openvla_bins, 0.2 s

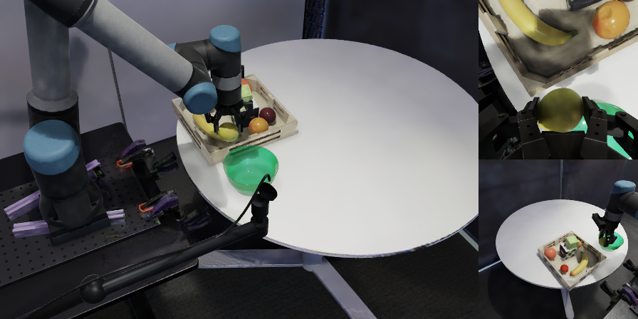R -30 -86 1457, 1 72 69, 100 -1 0, 51. Camera 1096, -1 -71 -70

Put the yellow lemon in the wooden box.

116 130 154 129 153 153 34
